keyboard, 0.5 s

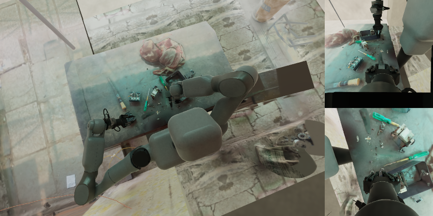R 99 1105 254, 6 100 0, -18 1 98, 17. L -215 1053 106, 66 71 26, 36 0 -93, 30. Camera 1145, -1 98 17, 100 1 0

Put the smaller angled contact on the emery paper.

R> a1 r1 x1 L> f1 s1
